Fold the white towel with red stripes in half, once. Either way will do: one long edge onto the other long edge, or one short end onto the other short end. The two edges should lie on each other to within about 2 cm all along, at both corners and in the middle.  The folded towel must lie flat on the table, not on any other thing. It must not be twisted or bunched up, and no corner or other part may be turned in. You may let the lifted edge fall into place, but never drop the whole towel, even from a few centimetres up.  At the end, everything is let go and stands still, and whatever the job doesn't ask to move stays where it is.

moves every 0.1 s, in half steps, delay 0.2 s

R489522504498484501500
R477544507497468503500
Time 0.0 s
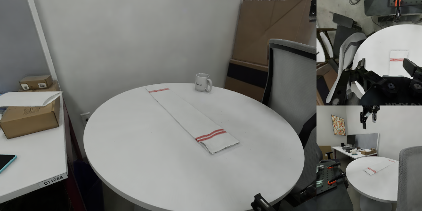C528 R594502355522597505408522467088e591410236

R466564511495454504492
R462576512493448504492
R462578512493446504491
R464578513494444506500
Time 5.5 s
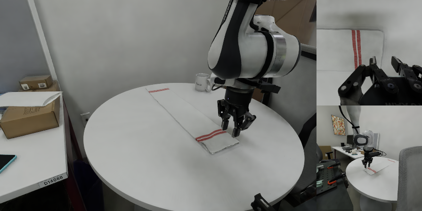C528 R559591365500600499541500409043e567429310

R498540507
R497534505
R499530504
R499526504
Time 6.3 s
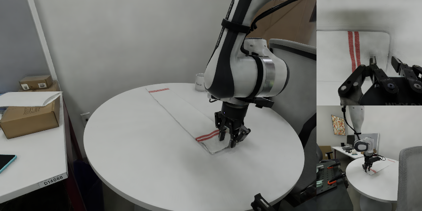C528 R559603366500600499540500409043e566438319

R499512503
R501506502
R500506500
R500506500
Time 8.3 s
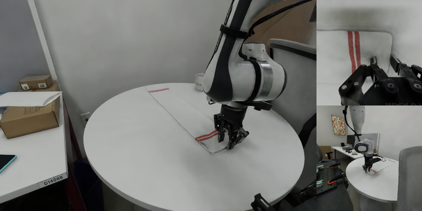C528 R558604368499600501541501409029e566440320

R506508486497502499479
R505508488497502499490
R503506489497502499491
R503504489497502499491
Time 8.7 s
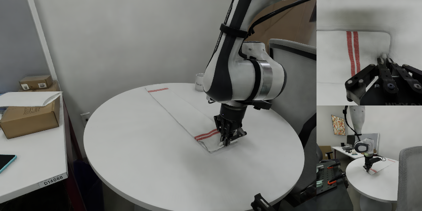C528 R559604368499600501541501409009e566440320

R503504489497502499491
R503504489
R503504489
R503504489
R503504489
R504474486
R505442484
R508398479
R509356476
R509322470
R504348467
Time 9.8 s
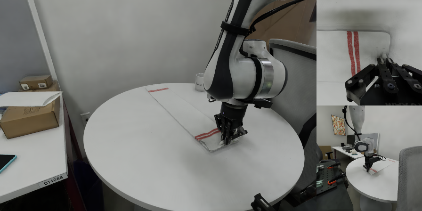C528 R559601368499600501541501409009e567437318

R503344457
R504344453
R508334451
R504364455
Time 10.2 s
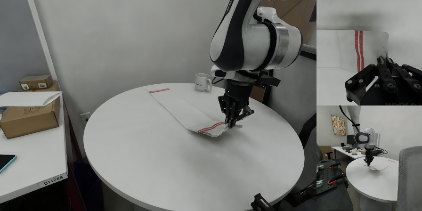C528 R560581369500600501542501409009e570423304

R504358453
R503354451
R505340450
R505326450
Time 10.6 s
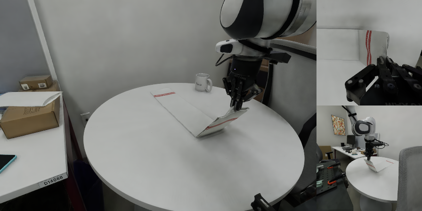C528 R561565368500600501542501409009e575415291

R504364453
R505366450
R507366449
R509352449
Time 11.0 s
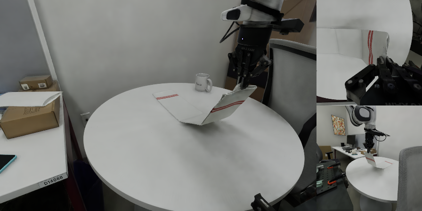C528 R561544366500600501542501409009e582409274

R510336453
R508370460
R508414466
R507456468
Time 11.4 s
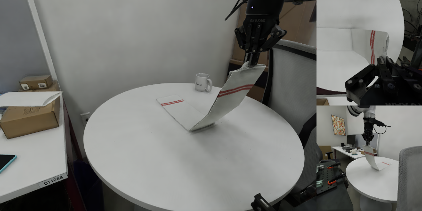C528 R561525363499600500542501409009e587407262

R506482473
R507490475497504497491
R507490475
R503488478
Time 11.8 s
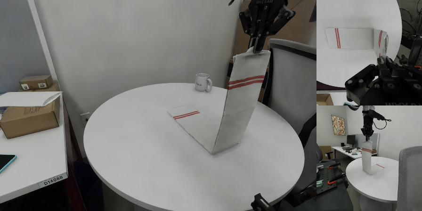C528 R562521362499600501542501409009e590407257

R501488483
R498490486
R499494492
R499500496
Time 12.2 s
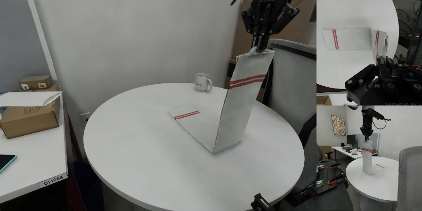C528 R562520360500600499540499409009e590407255

hold
hold
R499502504
R499502504
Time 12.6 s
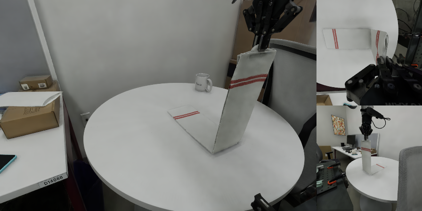C528 R562519359500600500540500408009e591407253

R499502504
R499502504
R499502504
R499502504
R499502504
R488504533
R477506560
R465506587
R467508580
R463514587
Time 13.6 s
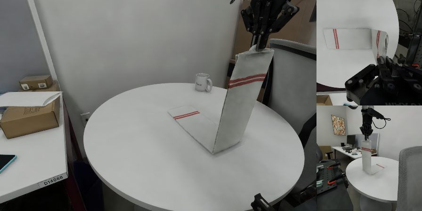C528 R561519361500600500541500409009e590407256

R458518593
R454518601
R460516584
R460522586
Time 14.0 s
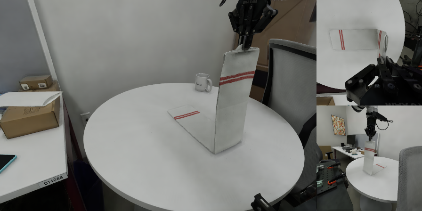C528 R557521372501600500541500409009e585407266

R457526589
R453530597
R460526580
R459534582
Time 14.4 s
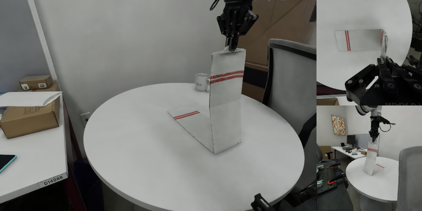C528 R552523384502600500540499408009e579410278

R458538585500498506491
R452544593500496506491
R460536578500496506491
R458544578502496506491
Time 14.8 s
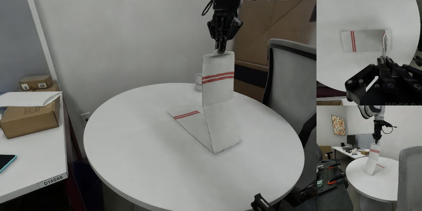C528 R548528393502600500539499408009e574414288

R456550581502498506491
R454556586502498508491
R462548571502498508491
R464554572502498508491
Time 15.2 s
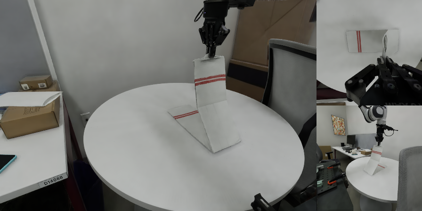C528 R544533402502600501539500408009e570418296

R465560574502496508491
R461566582502496508491
R467556567502496508491
R467562569502498508491
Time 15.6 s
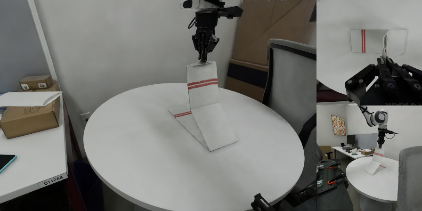C528 R540540410502600502539501408009e566424304

R467568569503498510491
R465576574503498510491
R471564562503498510491
R471570560503498510491
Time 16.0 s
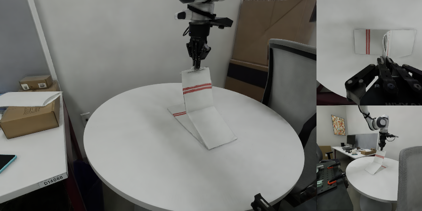C528 R536549419502600503540502408009e562433313

R469574560503498510491
R467582563503498510491
R473568553501498510491
R475576552501500510491
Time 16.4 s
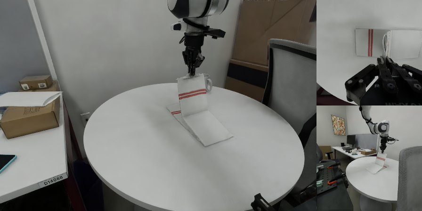C528 R533559425501600505540504409009e560441319

R475582552504500511491
R473592553504500511491
R480588538501500510491
R482602531499500509491
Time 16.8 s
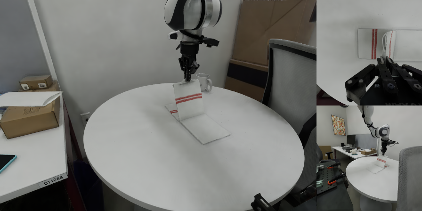C528 R531565431500600507541506409009e559449324

R482606531499500509491
R480602536501500510491
R482584535501500510491
R484576530501502510491
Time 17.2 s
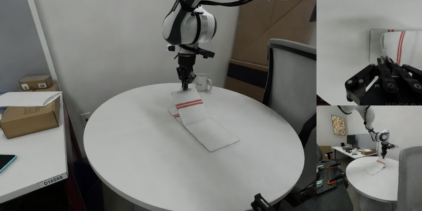C528 R529580434500600507541506409009e558460329

R488566527501502510492
R488558523501502510492
R490552520501502510492
R491546518501502510492
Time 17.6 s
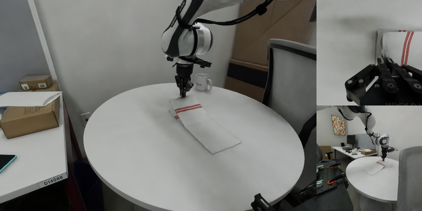C528 R528589436500600507542506409009e557468331

R490540516501502508492
R492536515501502508492
R492534513501502508492
R492532513501502508492
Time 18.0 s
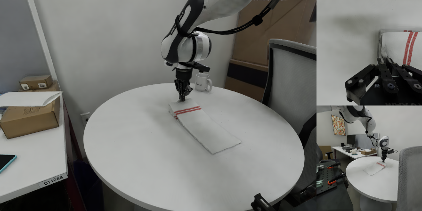C528 R527593437500600507542507409009e557473332

R493532513501504508492
R493526513501504508492
R495522510499504509492
R495516510499504509492
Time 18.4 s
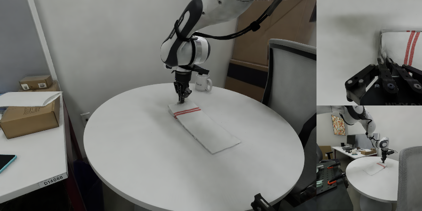C528 R527596438500600508542507410009e557476333

R496514508499504509492
R497512505499504509492
R497512503499504509492
R497510503498504507492
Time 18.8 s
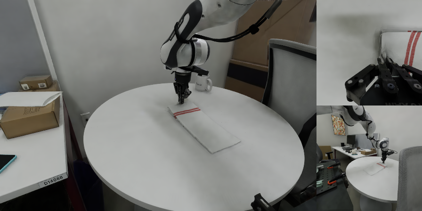C528 R527597439499600508542508409009e557478333

R497508503500502506492
R496504501
R496502499
R496500499
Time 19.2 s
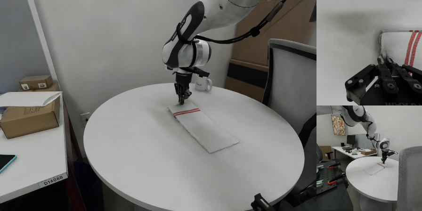C528 R527598439497600507540508409009e558479334

hold
hold
hold
hold
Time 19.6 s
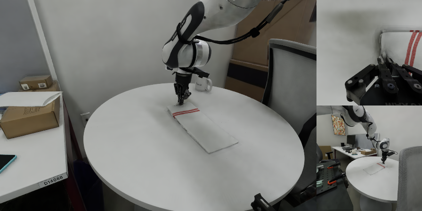C528 R526599439496600507539508408009e559479334

hold
R504500499499500498527
R503500497499500498527
R503500497499500498526
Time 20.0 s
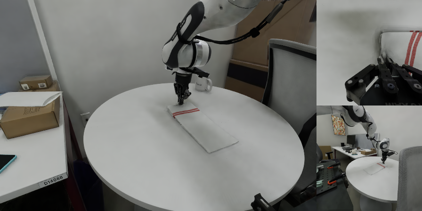C528 R526599439495600508540509409010e559479334

R503500497499500498517
R502498499499500498507
R502498499
hold
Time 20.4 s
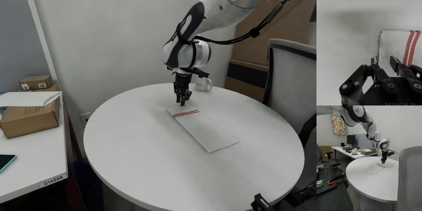C528 R526599439495600508540509409036e559479334

hold
hold
hold
hold
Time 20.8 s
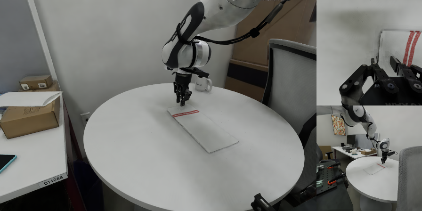C528 R526599439496600508540509409036e558479334

hold
R508456485500500500505
R514412470500500500505
R523376448496500499505
R531354425493500498500
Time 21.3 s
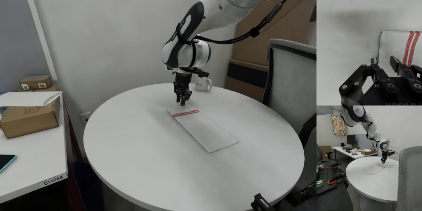C528 R526596439496600508540509409042e559475333

R541350403490500495500
R536392409490498495500
R541398397487498493500
R543398392486498494500
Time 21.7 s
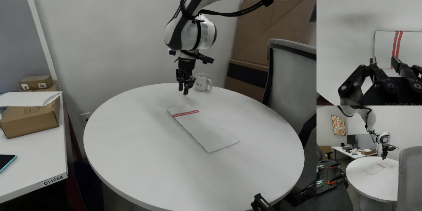C528 R529579435496600507539509408042e560461330

R547386384485498492500
R538408408489498493500
R526436431492496496500
R516468451494498495500
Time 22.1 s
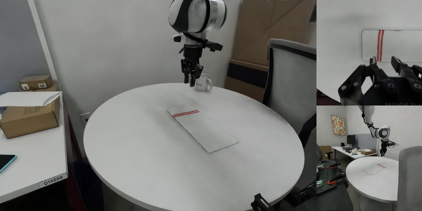C528 R533566425498600502539503408042e562446323

R510492465497498497500
R507500477
R507498483
R503492491
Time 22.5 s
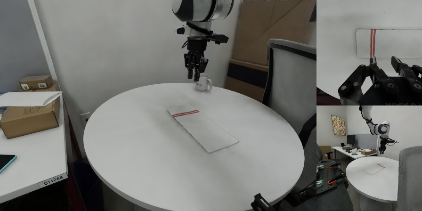C528 R536561419499600500539500408042e564438318

R501490496
R497490499
R497494499
hold
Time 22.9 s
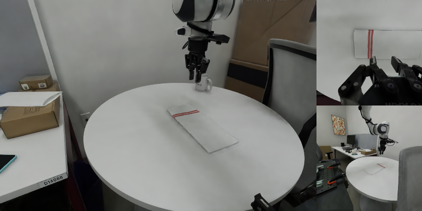C528 R536560417500600499540500409042e564438318

R498504501
R499504503
R497504505
R497502505
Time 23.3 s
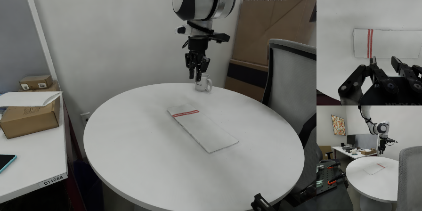C528 R536559417500600500541500409042e564437317

R500502506
R500502506
R500502506
R500502506
R499502504
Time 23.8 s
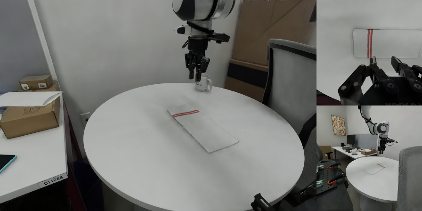C528 R536559417499600500540500408042e564437317

R499504504
R499504504
R499504504
R499504503
R499502503
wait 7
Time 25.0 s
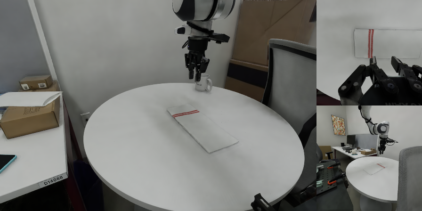C528 R536560417499600500540500408042e564437317

done
